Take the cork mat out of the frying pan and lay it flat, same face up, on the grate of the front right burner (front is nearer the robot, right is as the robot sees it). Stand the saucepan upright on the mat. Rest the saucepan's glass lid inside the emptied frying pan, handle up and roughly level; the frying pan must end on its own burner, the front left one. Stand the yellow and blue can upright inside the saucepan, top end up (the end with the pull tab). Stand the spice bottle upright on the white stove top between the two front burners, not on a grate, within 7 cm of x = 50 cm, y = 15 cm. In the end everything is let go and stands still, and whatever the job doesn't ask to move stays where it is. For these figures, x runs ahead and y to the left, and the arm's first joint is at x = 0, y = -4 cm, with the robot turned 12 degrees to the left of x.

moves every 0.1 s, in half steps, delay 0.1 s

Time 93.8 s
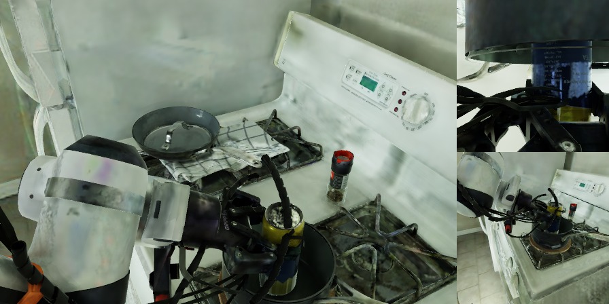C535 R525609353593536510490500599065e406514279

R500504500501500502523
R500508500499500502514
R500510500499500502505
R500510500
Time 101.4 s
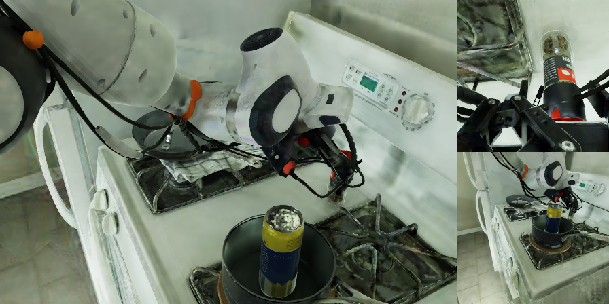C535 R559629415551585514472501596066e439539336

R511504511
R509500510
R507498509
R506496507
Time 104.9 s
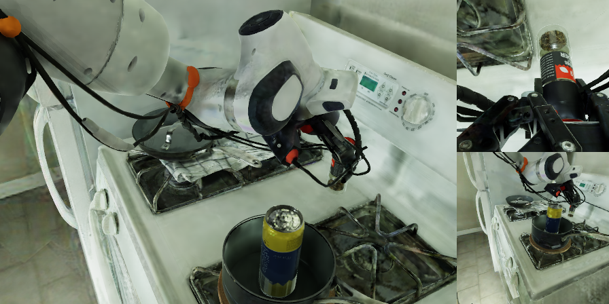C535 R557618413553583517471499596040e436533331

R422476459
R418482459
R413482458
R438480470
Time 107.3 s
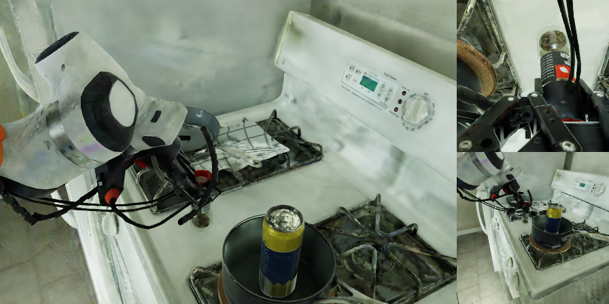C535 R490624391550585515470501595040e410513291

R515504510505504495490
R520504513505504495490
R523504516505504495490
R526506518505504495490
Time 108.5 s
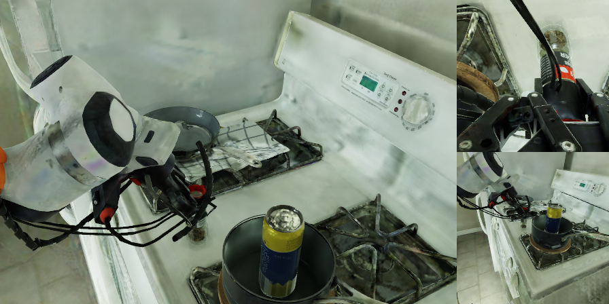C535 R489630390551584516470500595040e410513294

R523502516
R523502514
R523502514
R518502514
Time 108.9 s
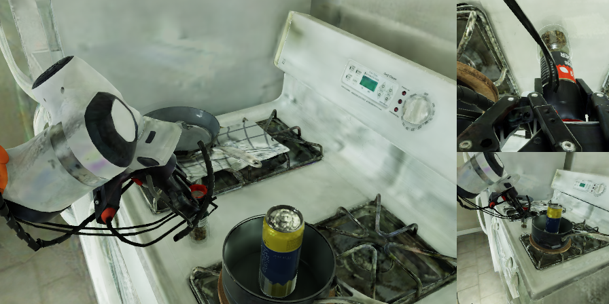C535 R490630391552584516471499596040e411513295

R513502509
R505502505
hold
hold
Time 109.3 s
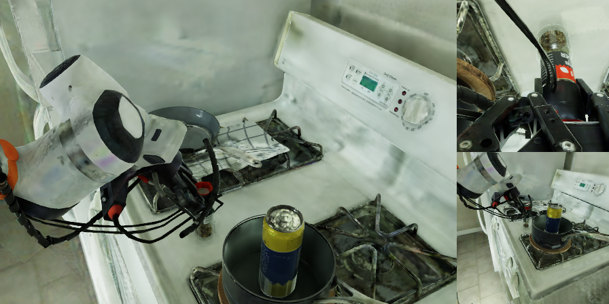C535 R492630392552584516471499596040e412514297

R497502497
R497502497
R497502497
R497502497
R497502497
R497502497
R497502497
R497502497
R497502497500500500540
R497502497500500500540
R497502497500500500540
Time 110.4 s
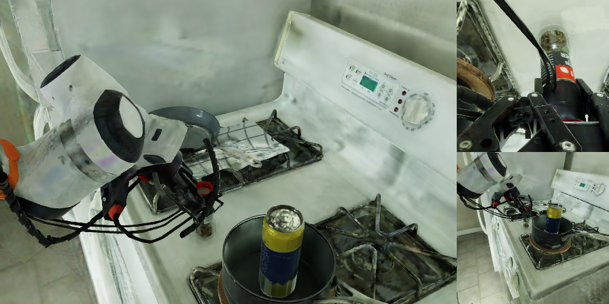C535 R491631392552584516472500596048e412514297

R501494502502500499540
R505484505501498498531
R506482507501498498522
R505482505501500498512
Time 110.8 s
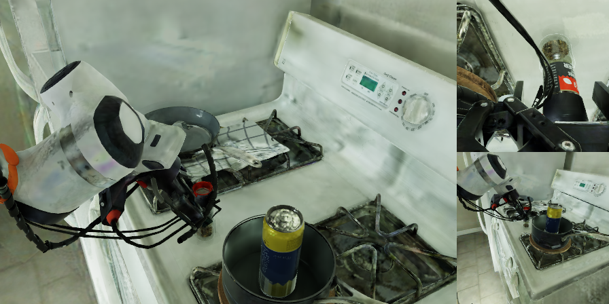C535 R491632391552584515472500596085e412514298

R505484503
R502488501
R499492498
R499496498
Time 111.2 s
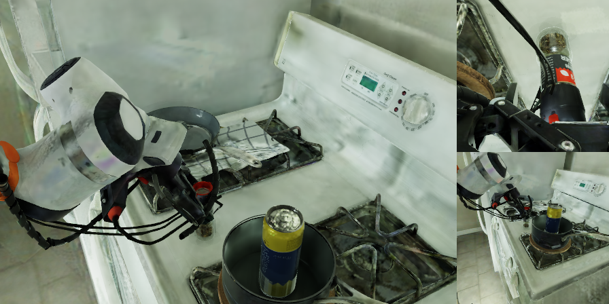C535 R492630392552584517472499596088e412514297

hold
R499500496
R499502496
R499502496
hold
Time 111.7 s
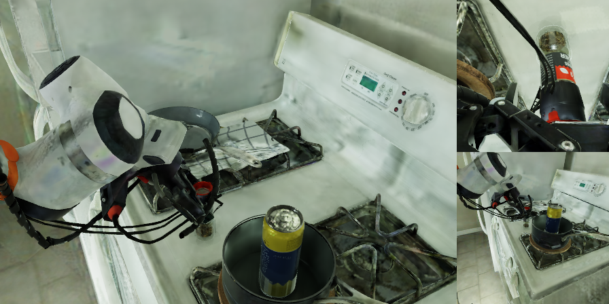C535 R492630392552584516472499596088e411514297

hold
R491482496
R481464493
R473446491
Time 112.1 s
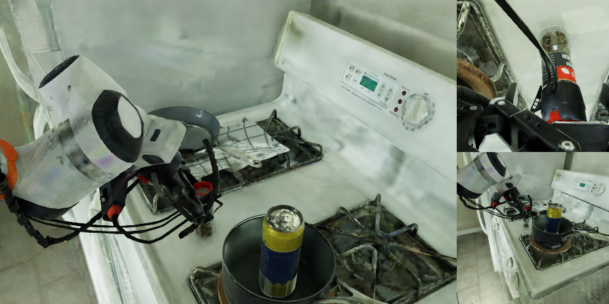C535 R492628392553583516472500596088e411513295

R464436489
R459420487
R456408485
R456394485
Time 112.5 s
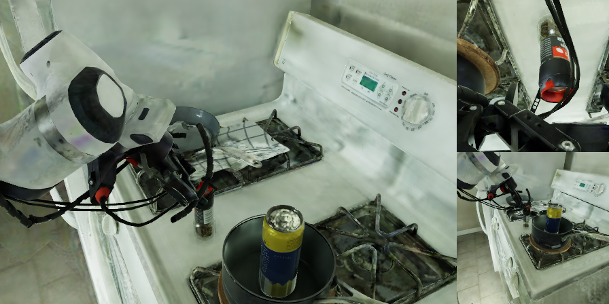C535 R488617391554583515472501596088e407513286

R456384485
R466416491
R476452496
R485486500
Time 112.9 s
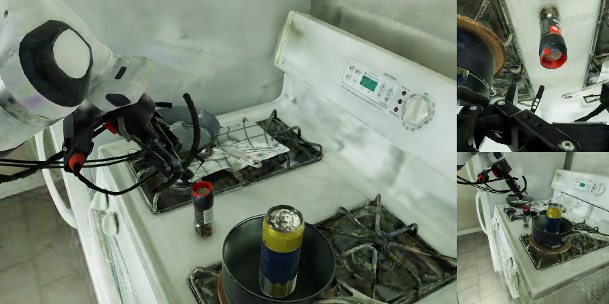C535 R484601389554582516472500596088e403514276

R491506505
R491512507
R491512507
R493510506
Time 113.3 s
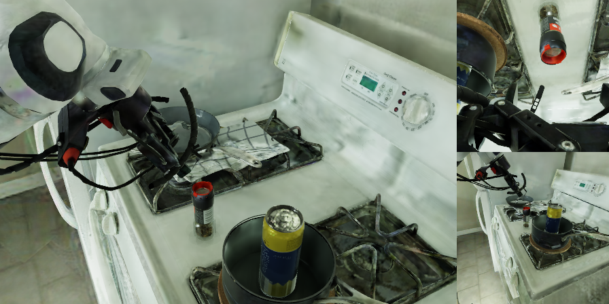C535 R483601389554583516472500596088e402514274

R497508505
R501506504
R503502503
R505500503
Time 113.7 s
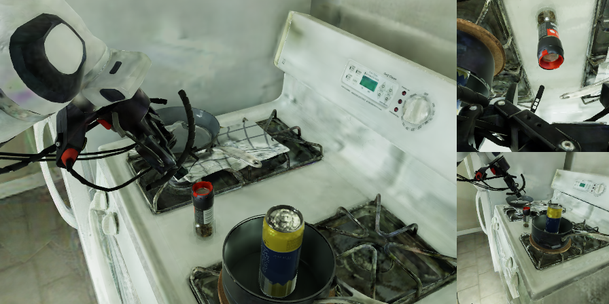C535 R482602389552584516472500596088e403514275

R505498503
R505496503
R503496503
R503496503
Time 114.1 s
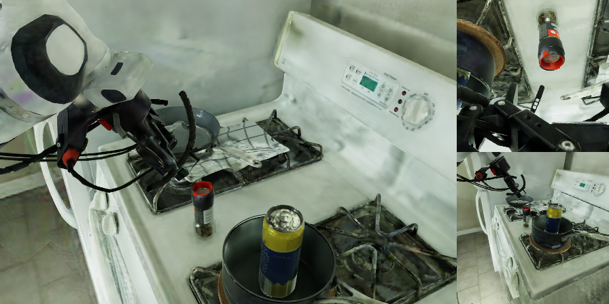C535 R483602389552584516472500596088e403514275

R501498504
hold
hold
hold
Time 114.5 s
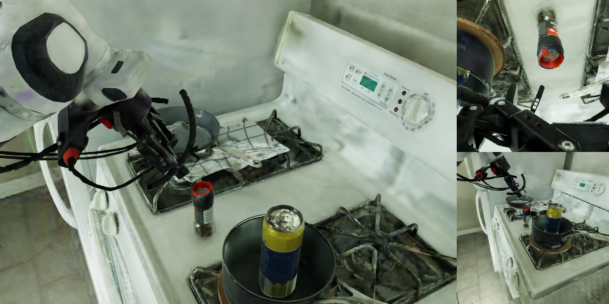C535 R483602389552584516472500596088e403514275

hold
hold
hold
hold
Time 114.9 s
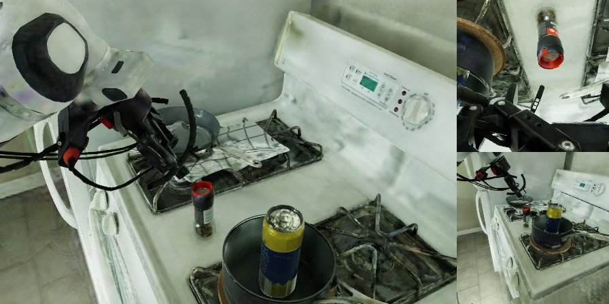C535 R483602389552584516472500596088e403514275

hold
hold
hold
hold
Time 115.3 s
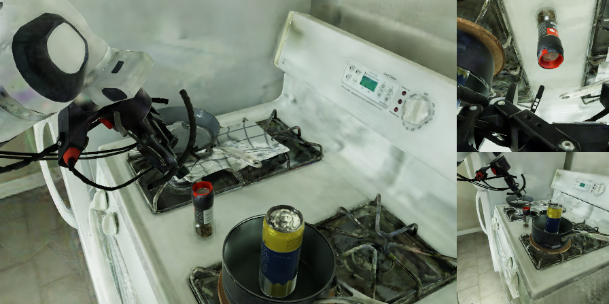C535 R483602389552584516472500596088e403514275

hold
hold
hold
hold
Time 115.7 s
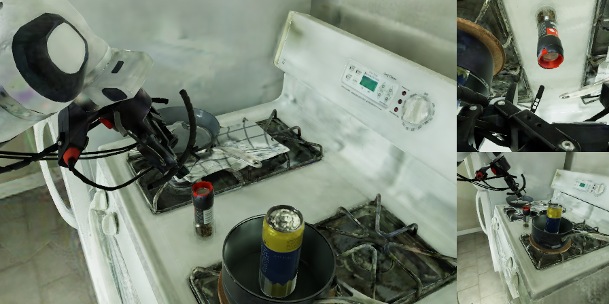C535 R483602389552584516472500596088e403514275

done
